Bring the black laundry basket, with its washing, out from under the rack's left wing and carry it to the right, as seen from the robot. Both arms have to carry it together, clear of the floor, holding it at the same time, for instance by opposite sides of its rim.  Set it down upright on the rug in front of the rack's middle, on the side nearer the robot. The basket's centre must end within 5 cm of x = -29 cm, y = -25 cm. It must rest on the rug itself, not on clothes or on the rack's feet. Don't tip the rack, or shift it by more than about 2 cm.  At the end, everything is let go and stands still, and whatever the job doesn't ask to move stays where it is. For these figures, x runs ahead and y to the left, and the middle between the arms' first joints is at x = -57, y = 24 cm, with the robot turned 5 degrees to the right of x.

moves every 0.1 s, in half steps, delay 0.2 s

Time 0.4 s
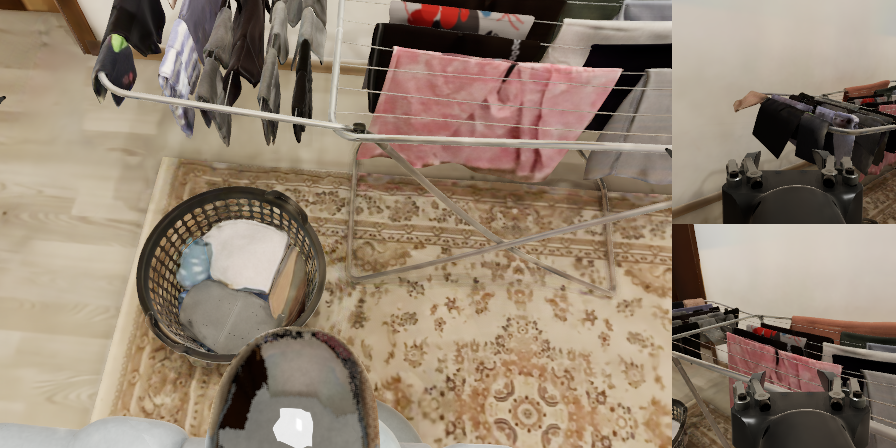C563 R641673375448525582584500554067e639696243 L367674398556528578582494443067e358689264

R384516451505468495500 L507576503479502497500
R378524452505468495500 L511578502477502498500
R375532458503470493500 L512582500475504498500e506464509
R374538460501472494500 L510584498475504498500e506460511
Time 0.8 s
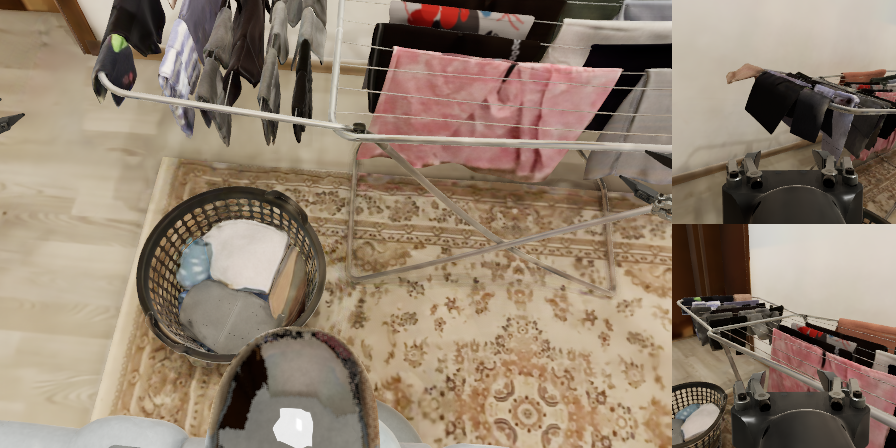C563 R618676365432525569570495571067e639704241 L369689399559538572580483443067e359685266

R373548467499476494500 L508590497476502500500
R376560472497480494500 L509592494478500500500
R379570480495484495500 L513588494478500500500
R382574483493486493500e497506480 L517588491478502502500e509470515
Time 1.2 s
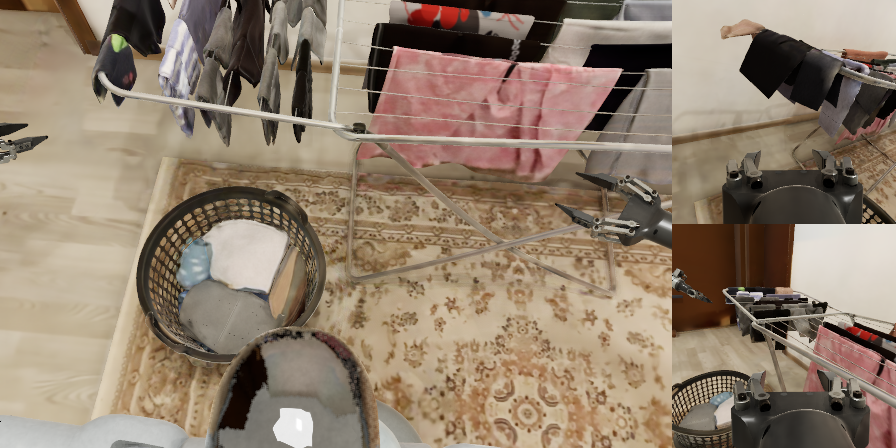C563 R593685359423528557557492582067e638710239 L371706398560549563579473445067e360680268

R384580487491490493500e499498480 L514590489478502502500e509468515
R387578491493494493500 L512592486478500504500
R389584492491498495500 L512594486480498503500
R393596494487502496500 L518588485480498501500
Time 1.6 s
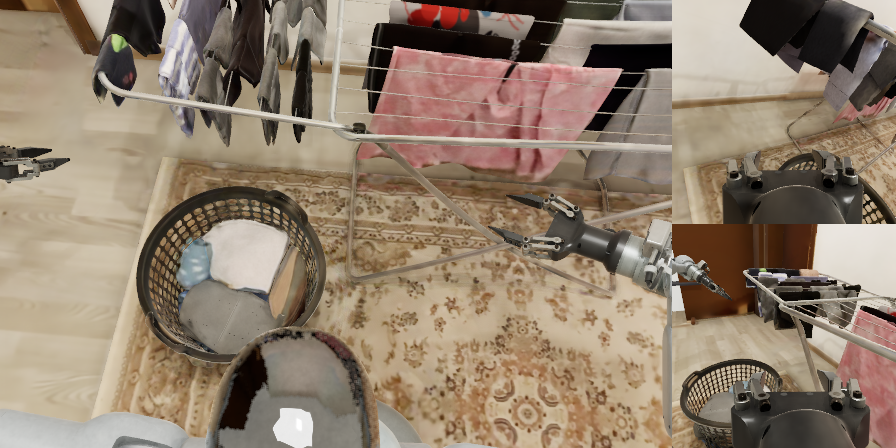C563 R573699357421533551553494585067e637712236 L374722397561557556579466449067e361677271

R396600495485506496500 L517590481480498501500e507480515
R398600497483508497500e507466503 L517588481482498503500e509476517
R402606498481510497500e511448514 L516588477483496505500
R405608500481514497500 L518588477483496505500
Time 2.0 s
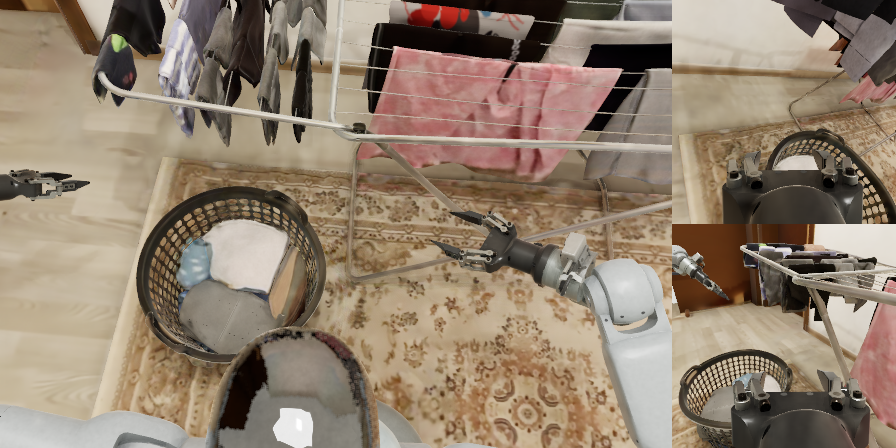C563 R550720359425540553558501581067e637710236 L378742394558566548581460456067e362675274

R408612497479518497500 L520584476482496503500e507486517
R410616493475520498500 L518582475482496503500e510478521
R415616492475522498500 L516580473485494507500
R421618489475522498500 L516578475487494504500
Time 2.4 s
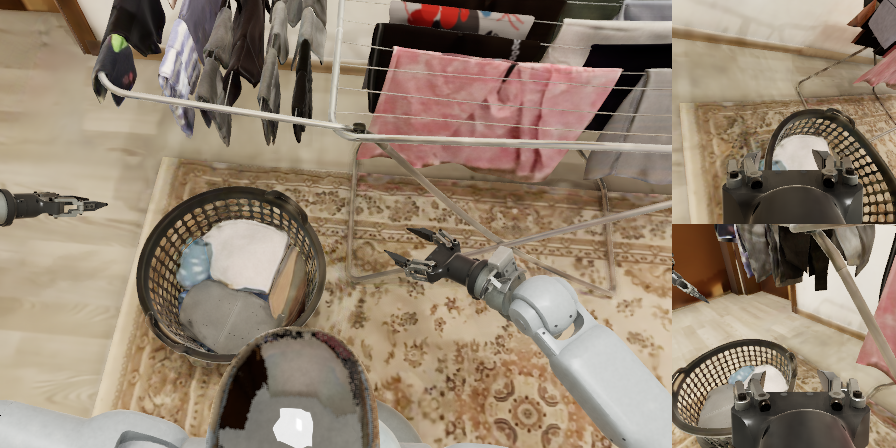C563 R535737362433546558569510572067e639697245 L380757390555572543583458463067e363674276

R427610486475522498500 L522568474488494502500e509484519
R431598489477524498500 L516564477488494504500e514476524
R434584491480524501500 L514562473487496506500
R435580489480522503500 L512558476488494504500
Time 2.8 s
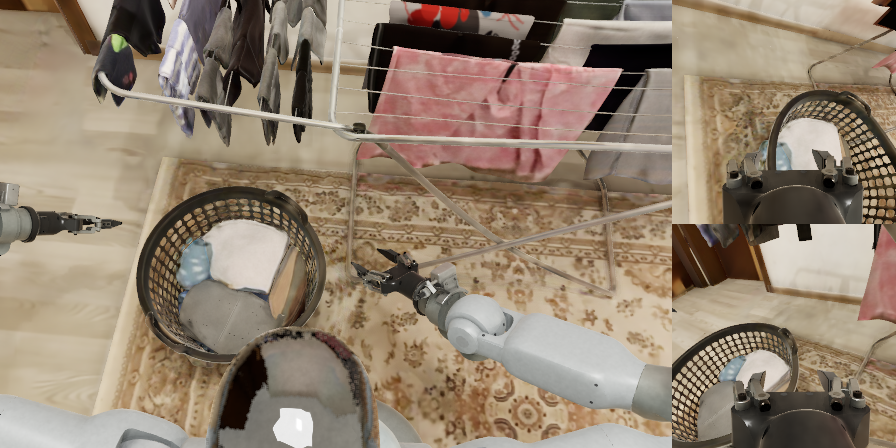C563 R521762363448557564584523549067e631677277 L384773385550578538587458472067e364672278

R442576492480524503500 L514552477490492502500
R446572495480526503500 L514550477492492501500e512484522
R448568494481526505500 L517548479492494503500e517476530
R451564496483528507500 L510548476491496506500
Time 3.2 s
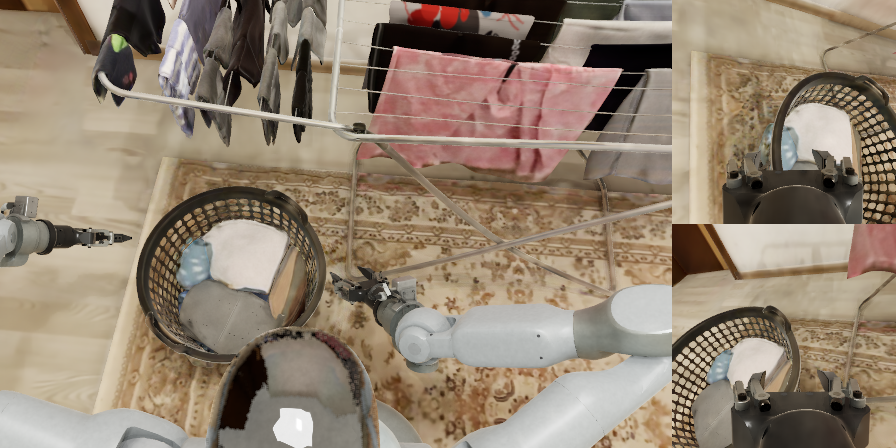C563 R512777361458564564591531529067e619679302 L386783382546581536589458479067e365672280

R457558495485526507500 L512542478492494503500
R458552493485524507500 L511536482494494503500
R467542495487522504500e465568530 L511530484496496501500e512488520
R471534497488518504500e475568518 L508526487496496501500e514486524
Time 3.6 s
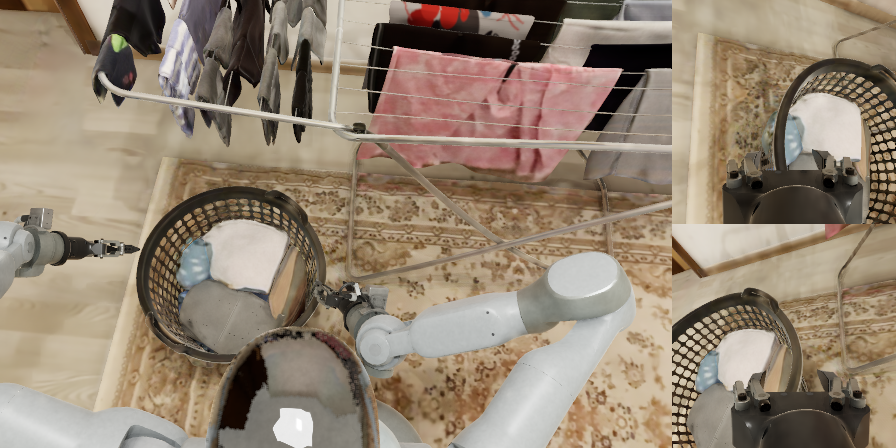C563 R504793359470572563593537501067e605692318 L388792378542585534591461486067e367670285

R478522502493514505500 L504520487
R484516501495510505500 L505516491498498500500
R492510499498506502500 L501510496
R496502501 L502504498e505494507
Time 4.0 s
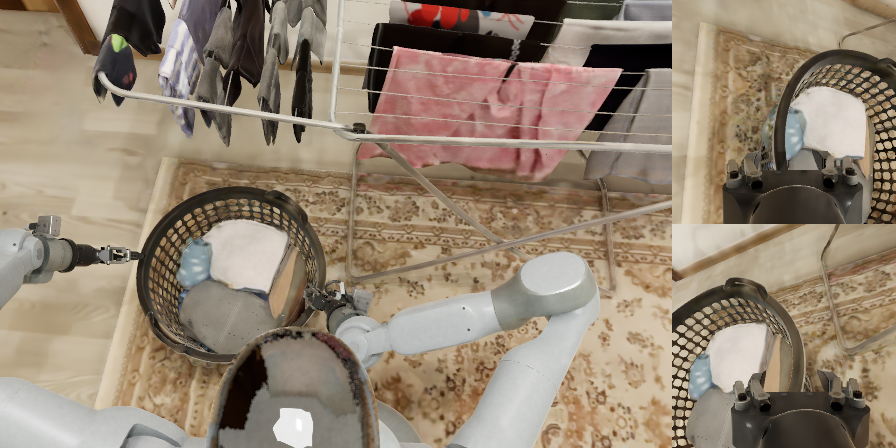C563 R500798359475575561592539490067e600701322 L389796376541585533591461489067e368669287

R498500502 Le505492507
Re505508495
hold
hold
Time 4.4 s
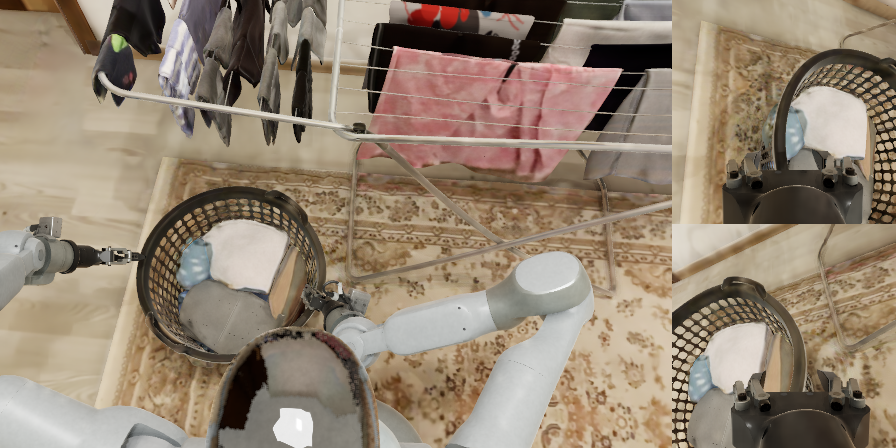C563 R500799359475575561591539488067e599703322 L389797376541585533591461489067e368668288

hold
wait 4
R498516514500498500494 L511518506498498502494
R495532531500498500494 L522538512498498502494
R492550548500500500480 L536554520500500500480
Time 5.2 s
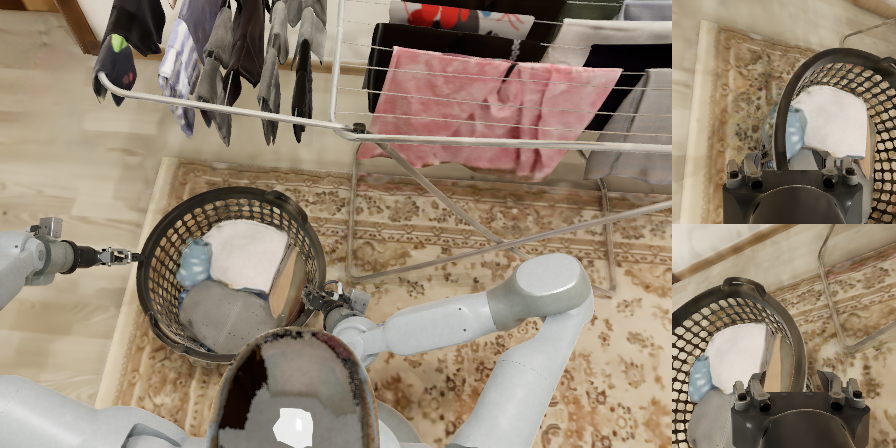C563 R499800360475575561591540489066e599705322 L389798376540586533592461490065e369670290

R485560553500500500483 L535566529500500500483
R485550543500502500464 L526554524500500500464
R487536533500502500472 L517538519500500500472
R490518516500500500463 L506518513500500500463
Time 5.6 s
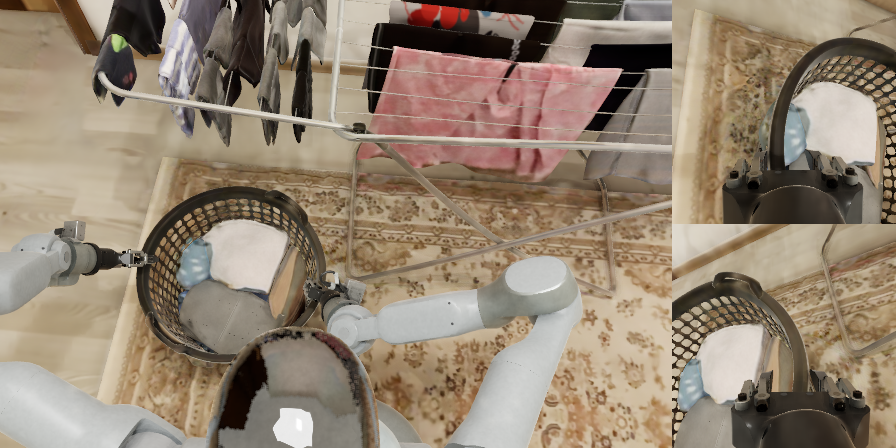C563 R498810369475575561591539488038e596709323 L397810380540586532592461491038e371675297

R491502506500498500476e491494506 L507502505502500500476
R488496498500496502483e493492505 L511494504502500498483
R488496498502496502483 L511494502502502498483
R488496498502498502483 L511496502500502498483
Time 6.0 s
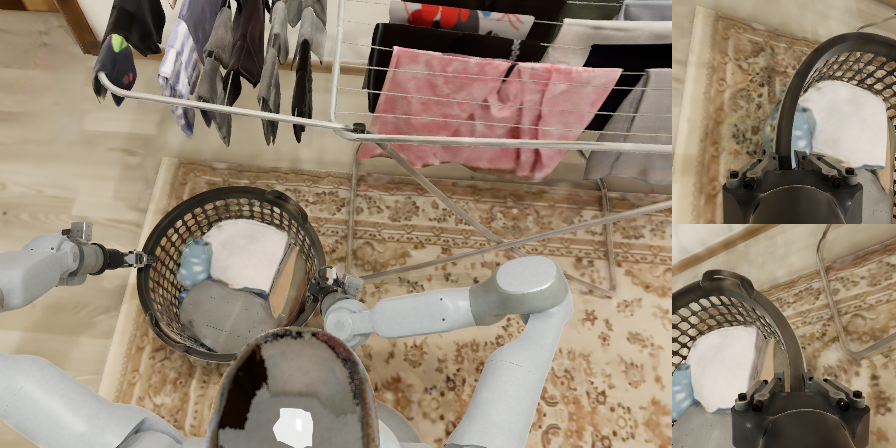C563 R498813371477576560591538487019e594711324 L396813381538586533592462491018e372677301

R488496498 L511496502
R488496498 L511494502
R488496498 L511494502
R488496498 L511496502
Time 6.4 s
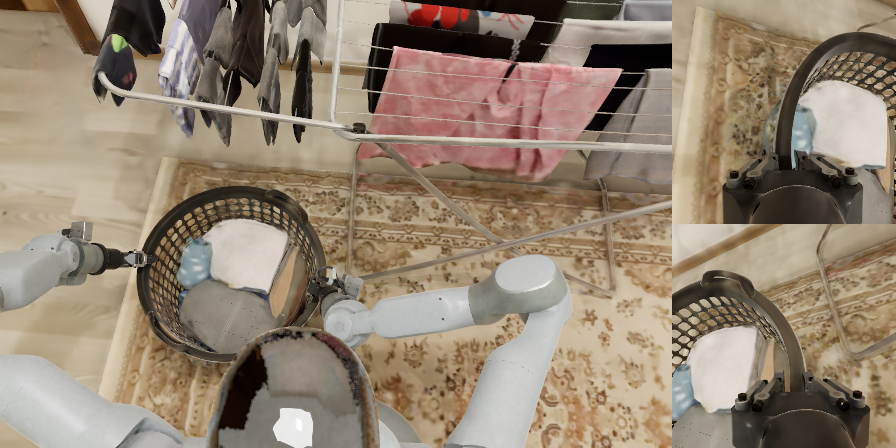C563 R498813371477576561591538487019e594710324 L396813381538586533592463491018e372676300

R488496498 L511496502
R488496498 L511496502
R488496498 L511496502
R488496498 L511494502
R488486498 L511486502
R489478498 L512478502
R497450496 L520452501
R506426497 L528432497
R512428498503496504490 L536438498
R516444497503496504490 L539452493504498497490
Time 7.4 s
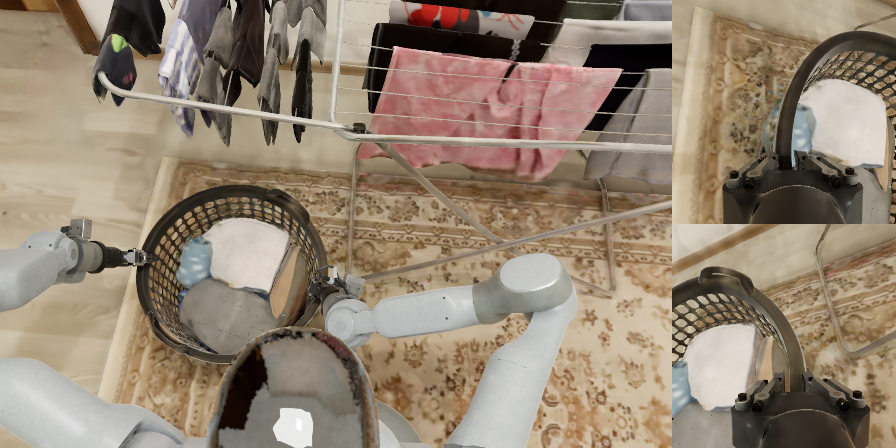C563 R500807370478577560592537487019e597707323 L398806380538587532592463491018e371673297

R504464499503496504490 L528474495
R490478502503498504490 L514488500
R484484503503498506490 L509492503
R484484503505498505490 L509492505
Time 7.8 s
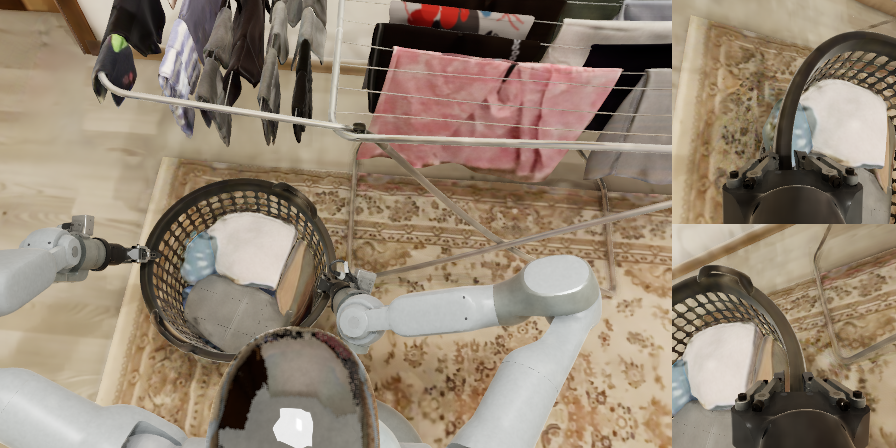C563 R504802369477577560592537487019e602702321 L402801379538586533592463492018e370669292

R485484505505498503490 L507492505
R482486503 L507494505
R484488503 L507494505
R484488503 L509494505
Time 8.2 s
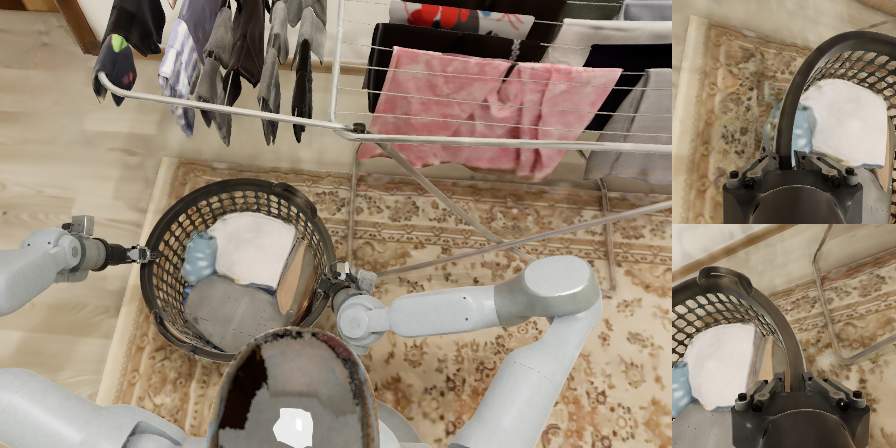C563 R504802369477577560592538487019e602702320 L402801379538586533592463492018e370669292

R486488502 L509494503
R496480501 L518486499
R506472499503496504490 L528476497
R527462493503496504490 L549468490
R542458487505496503490 L564464481
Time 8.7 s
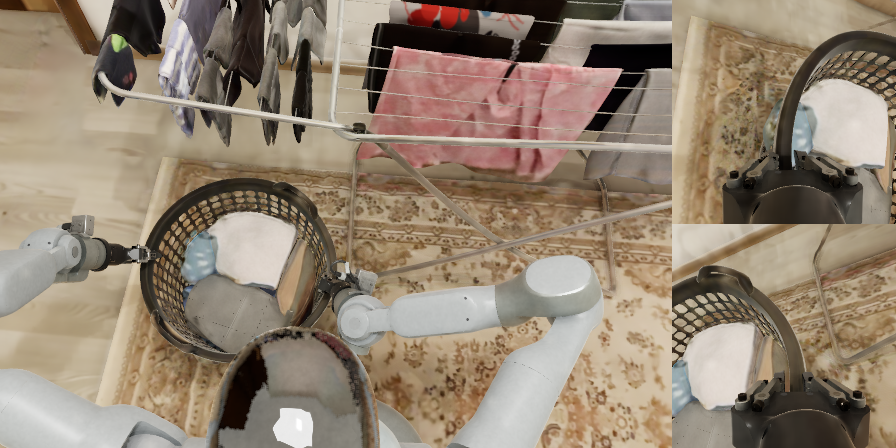C563 R505800369477577560592537487019e603701319 L403800379538586534592463492018e370668291

R563456479505496503490 L586460471504500497490
R581454474505496503490 L602458467
R592456470505498503490 L613460463503500495490e508468487
R592462468507498503490 L615464460503502495490e509472492
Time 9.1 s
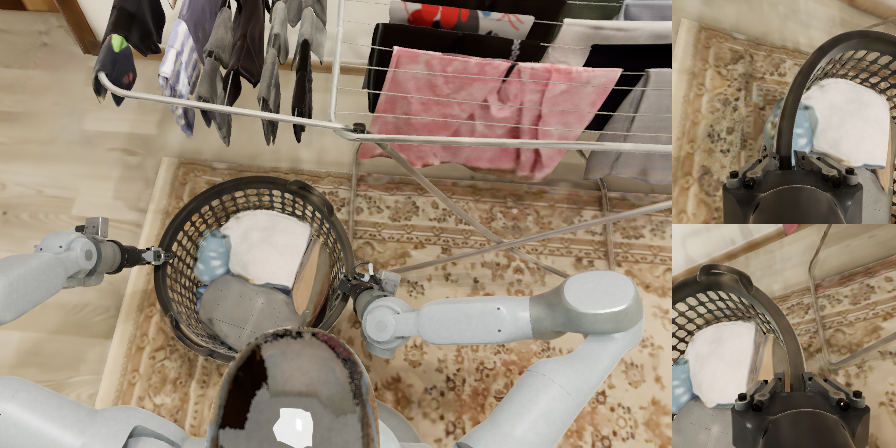C563 R520793365475575561592538490019e617695305 L417792374537586536593463493017e370663286

R592464466507498503490 L615466458504502497490
R593466464505500503490 L615466460506502497490
R593466462507500503490 L617464462508504497490
R593466460507502503490 L615466462506506497490
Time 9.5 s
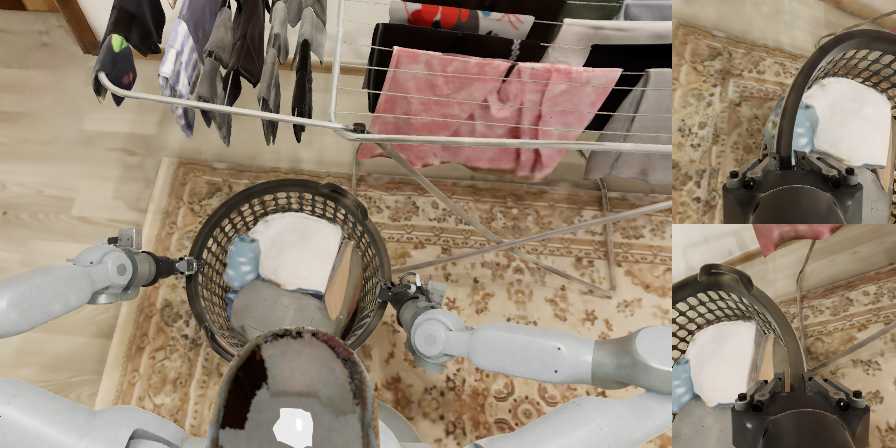C563 R538787360475574563592538493019e632691282 L435787367536585538593463494017e371659285

R592470456505504503490 L615470460505506495490
R590470456505504503490 L615474460505506495490
R590468456507504505490 L615476458505506495490
R590466456507506505490 L613476459505508495490
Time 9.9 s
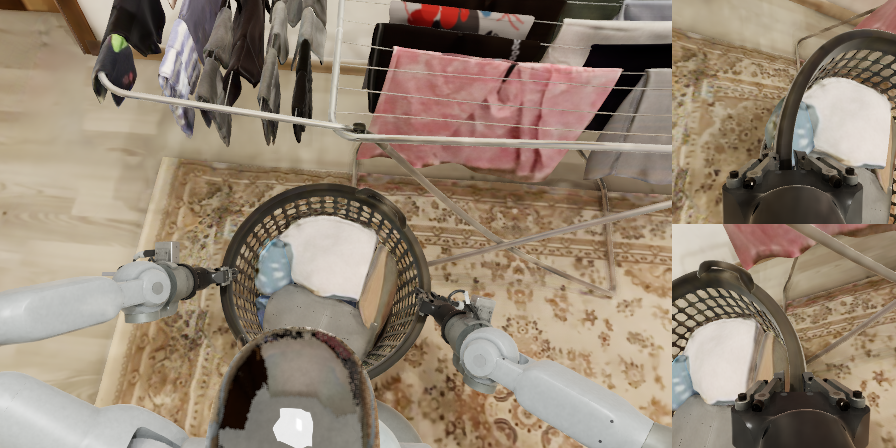C563 R561782351476572565593536494019e637698241 L458781360538583542592462492017e375658291

R588464457507506503490 L613478459503508495490
R588464457507506503490 L611480459503508495490
R588468455507506503490 L613482461503508495490e546516571
R588470455504506501490 L611482461503510495490e549524573
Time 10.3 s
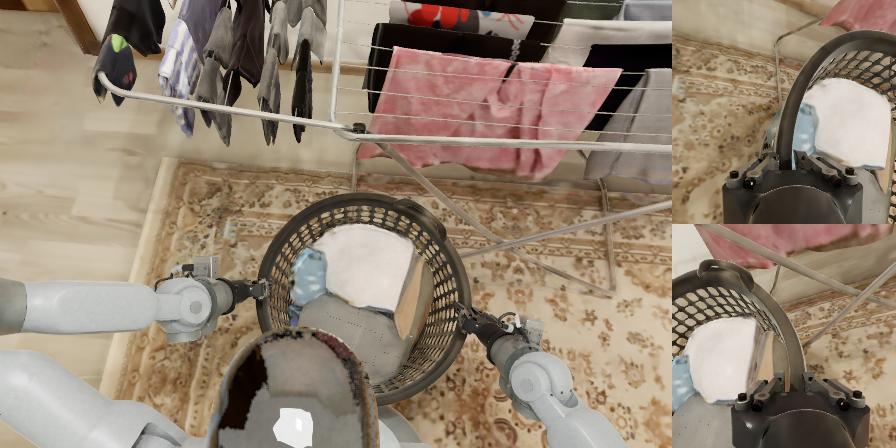C563 R578778342478571567593536493019e629706210 L476779353539581543592461489017e382657302

R587474453504506501490e447464426 L613482463503510493490
R588474455504506501490e454448441 L613482463503510495490
R590478454502506502490 L614482465501510496490
R590480456500506502490 L614482467499510496490e566548566
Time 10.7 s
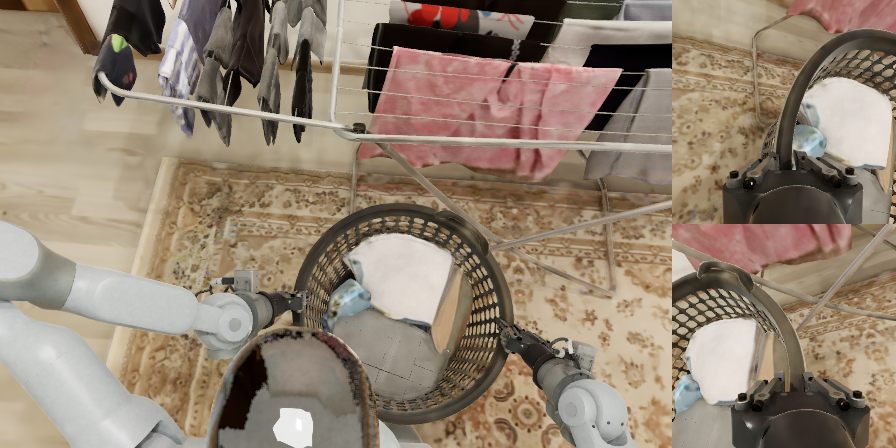C563 R601773331481570569593535490019e616702190 L499777345542580542591460486017e396661319

R590484458500506502490e478450479 L617482472499510496490e566558564
R593488460501506504490e490438491 L620482476499510496490
R593494462499506504490 L621482484500510498490
R593498464497508505490 L622484490498510498490e587546544
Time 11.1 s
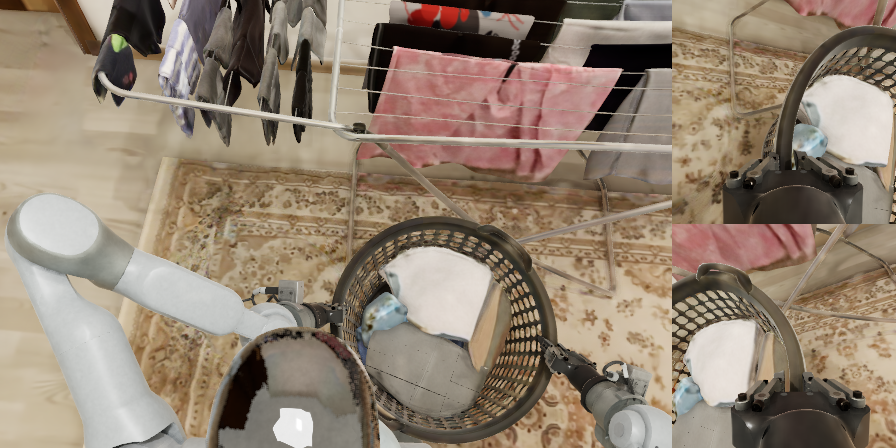C563 R621772321484571569592535485019e611694184 L520776338543582538590460483017e412668332

R591504464497510507490e510464512 L624488499498512500490e575560538
R590510467497512507490e515462518 L625492505496514501490
R584518470495512507490 L623498518496516499490
R579522473495514507490 L620506524494518499490e568556519
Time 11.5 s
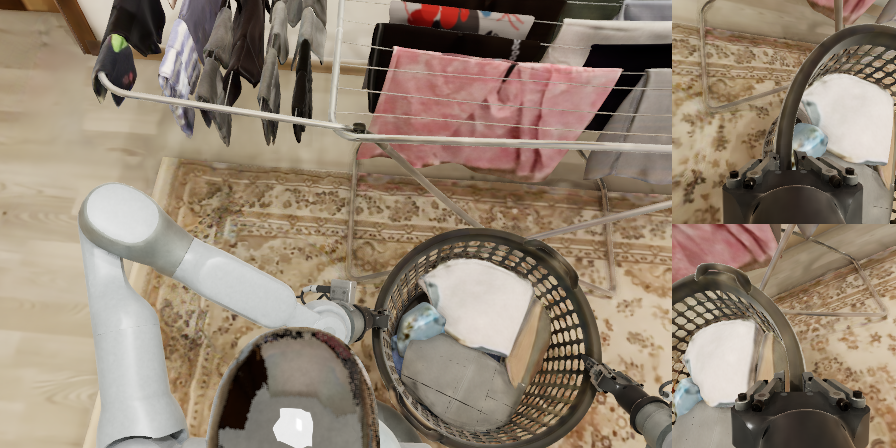C563 R639773313487573567590537478018e611688184 L539776336543584532590462478017e428676339

R567540475495516507490 L609528530494516499490e560578516
R555558477495514507490 L600546530496514499490
R538578485497510507490 L579568525496512499490
R523590492499508506490 L563582524497508496490e541590501
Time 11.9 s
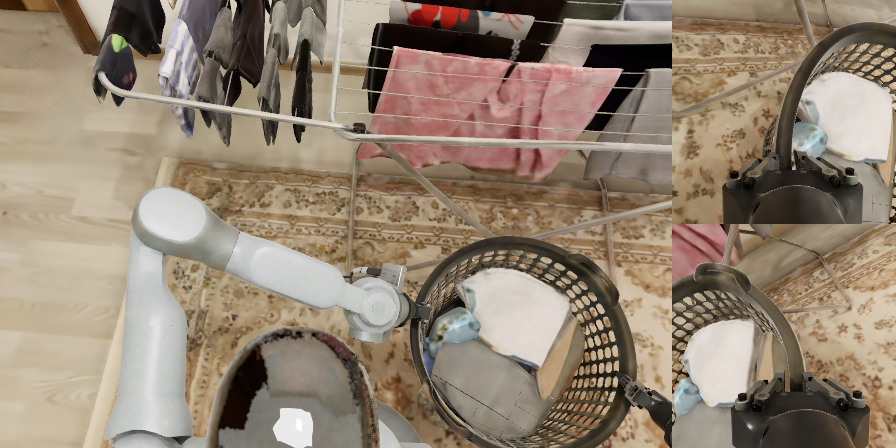C563 R659782304494576564586537464018e615687188 L563783340545587521587463467017e443689343

R506592499499506506490 L539586518498506498490e522602498
R498588500 L528582508
R495574505 L521564507
R491564506 L514558502
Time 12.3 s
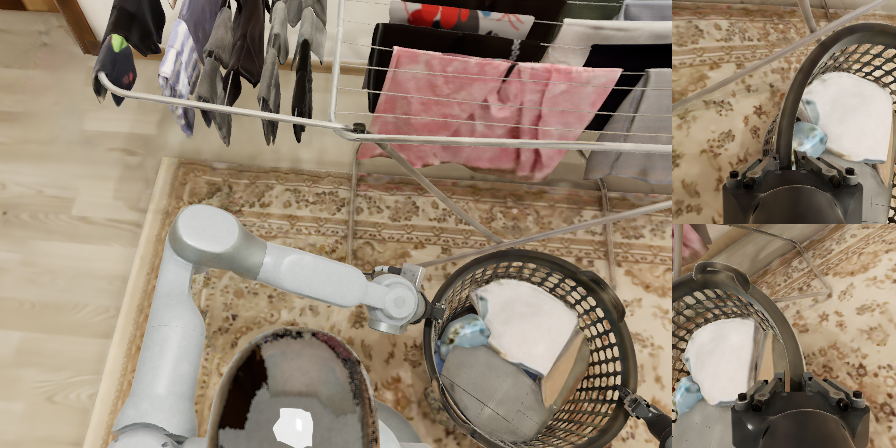C563 R664800302496577563583538459018e620691194 L571801344546587518585462464017e451704343

R489548508 L512544502e505546493
R487536508502500502490 L510532500e501540494
R488522510 L508518501
R484520503 L505516495
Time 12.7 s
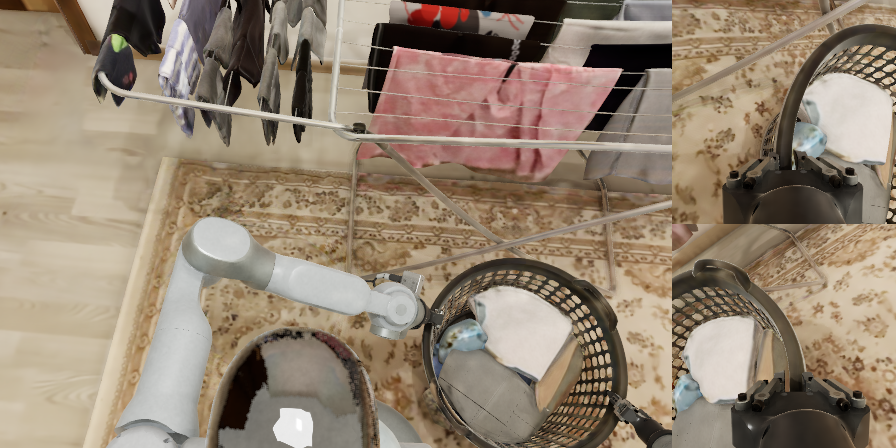C563 R666810302497577564583538459018e623694198 L572811345546587519585462464017e453711342

R482516499 L504512489
R479514495497498505490 L502510488
R481512495 L502508486
R481510497 L502506486
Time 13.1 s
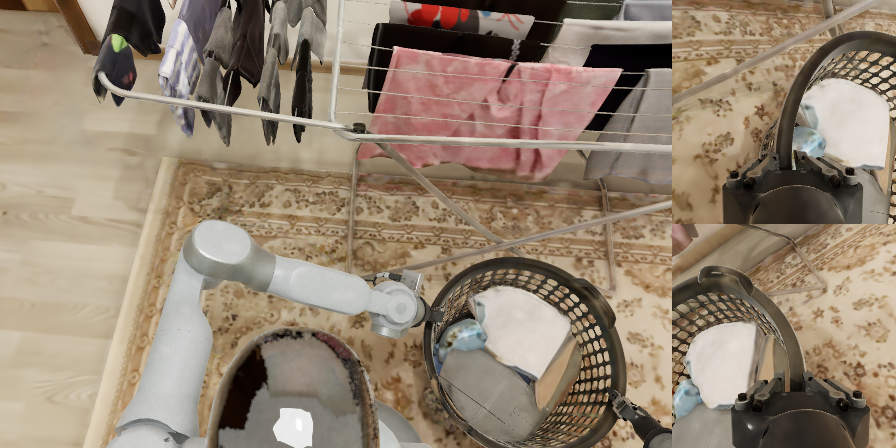C563 R666811303497576565583538459019e624695199 L573812346547586519585461464017e453713341

R482508499 L502506488
R484508499 L504506487
R484508499 L504504487
R482508499 L504504487
R482508499499498504523 L504504487498504500524
R484508499499498504523 L504504487498504500524
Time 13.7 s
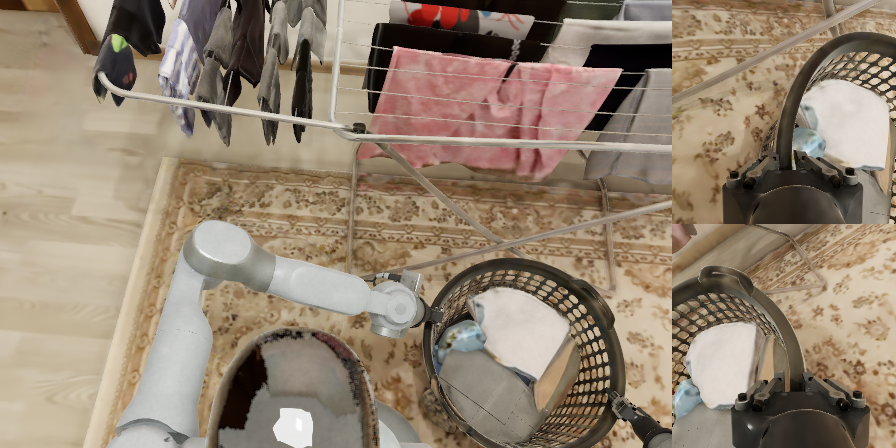C563 R666812303497576564583538459019e624695199 L572812346547586519585461464017e453713341

R486506498500498502518 L502504489498502500519
R500502498500500500505 L494504503500500502505
R502502498 L495504505
L497502505
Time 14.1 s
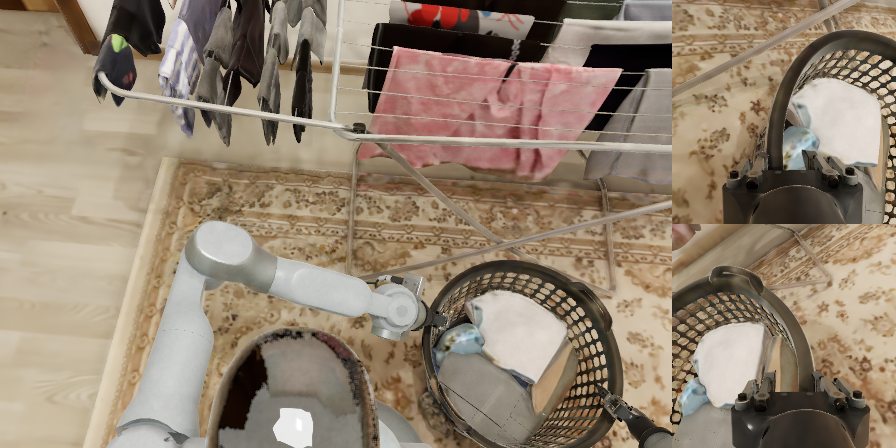C563 R663813303495577564583539460040e624695199 L574812343548586517584461463039e454714341

R504500497 L497502505
R504484485500500500530 L488484500500500500531
R506470473500500500530 L479466493500500500531
R506446454500500498521 L468438489500500500521
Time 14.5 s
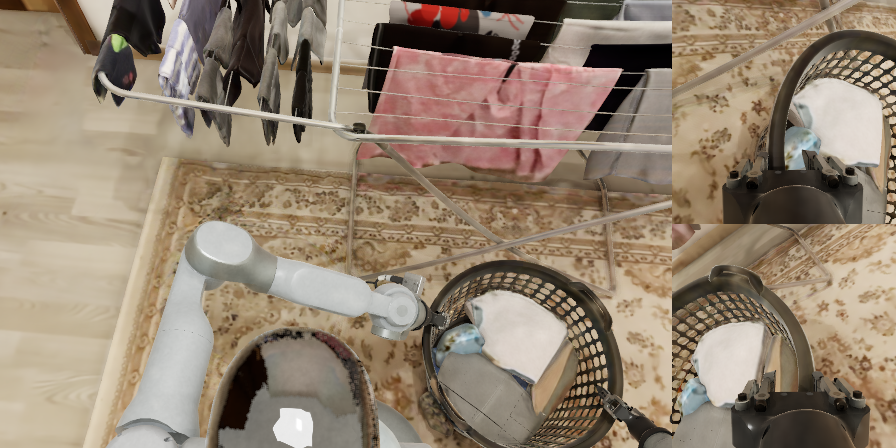C563 R663812302494577564583540460050e623694197 L572812343547587517585461463049e452712341

R505430444502500498505 L462418482500500498505
R507428446 L463420484
R508438450e454482453 L466430481
R506464473e473496472 L484460489
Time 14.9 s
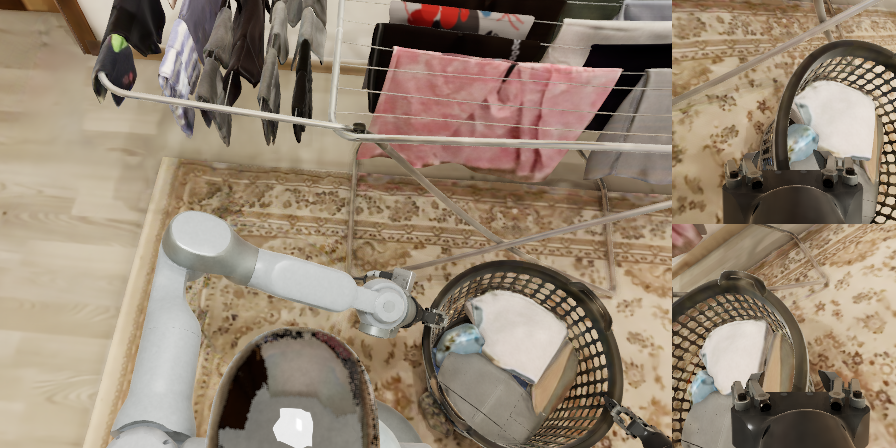C563 R663800292494577564583539460070e617690191 L564799341547587517585461464069e445706343

R505484493 L499484496e492506499
R499494504 Le496512499
R498496502
hold
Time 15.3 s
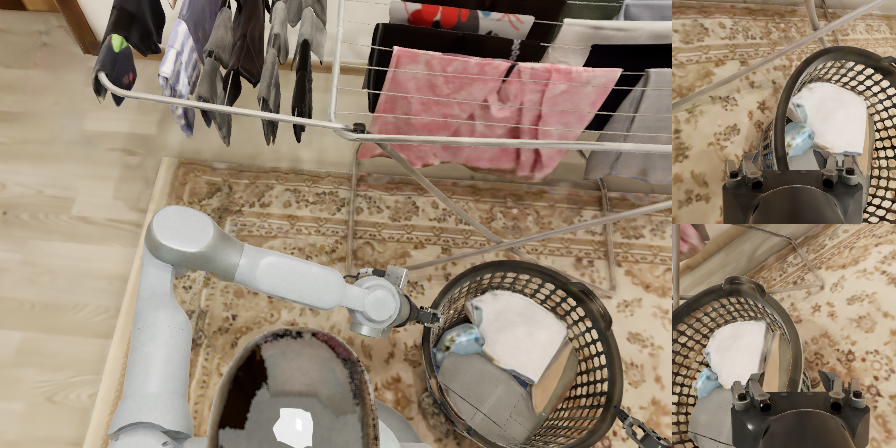C563 R664796288495577564583539460070e613688186 L562794340547586517585461463069e440703343

hold
hold
hold
hold
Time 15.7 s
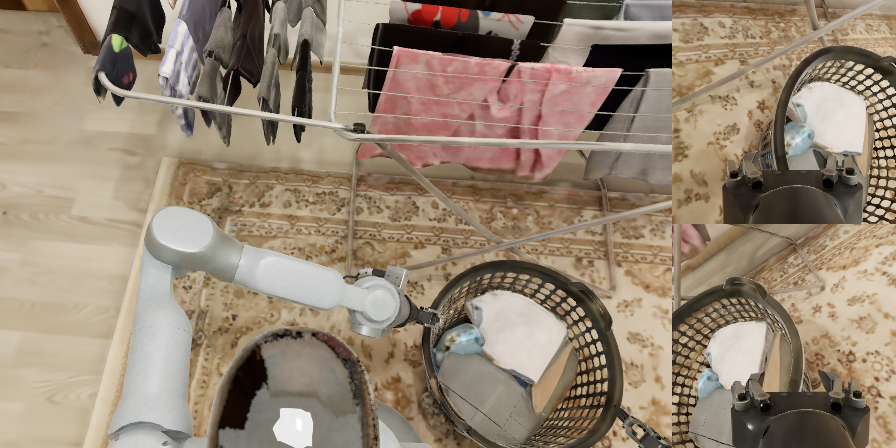C563 R664796288495576564583539460070e613688186 L562794340547586517584461463069e440704343

hold
hold
hold
hold
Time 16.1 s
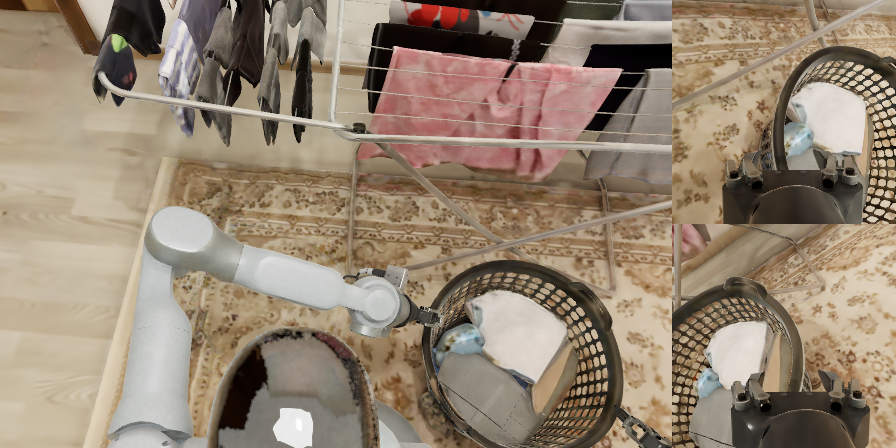C563 R664796288495576564583539460070e613688186 L562794340547586517584461463069e440704343

hold
hold
hold
hold
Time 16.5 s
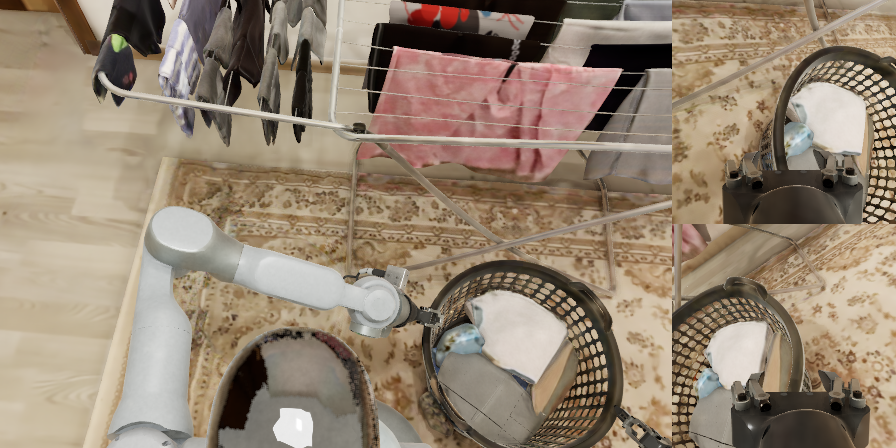C563 R664796288495576564583539460070e613688186 L562794340547586517584461463069e440704343

done
